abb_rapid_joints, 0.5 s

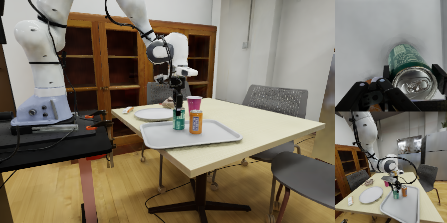R joints -16 25 -3 -127 1 153 -2, 518 -178 91, 0 0 -100, 33 94 0, 58. Camera 118 -954 317, 40 88 -25, 91 -41 0
MoveAbsJ [-16.1,25.0,-2.8,-127.4,1.3,152.8,-2.5], vmax, fine, tool0;
g_MoveTo 57.9;

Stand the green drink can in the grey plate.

MoveAbsJ [-5.7,12.6,-1.2,-136.7,-1.3,149.6,11.6], vmax, fine, tool0;
g_MoveTo 17.6;
